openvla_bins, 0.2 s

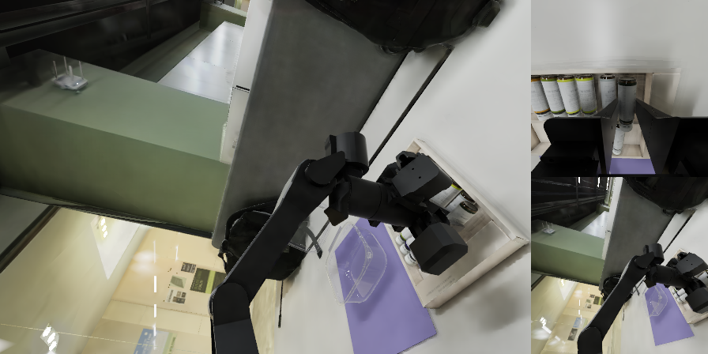R 293 69 396, 96 23 16, -1 60 -80, 20. Camera 390, -96 -25 -13

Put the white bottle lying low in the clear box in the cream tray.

129 128 127 128 128 128 40
